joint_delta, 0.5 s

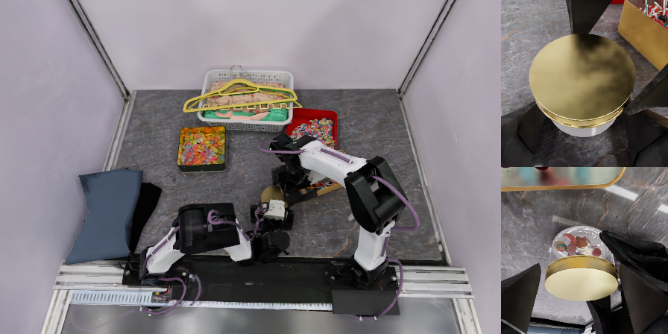R joints 36 105 73 -57 1 105, 251 -76 61, 1 1 -100, -93 -36 -1, 84. L joints -80 126 45 58 -70 -22, 224 -48 23, 98 -13 -14, -13 -99 -1, 80. Camera -182 -24 989, 50 5 -87, 3 -100 -4

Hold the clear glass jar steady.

R481476541434495487501 L500500500501500500487
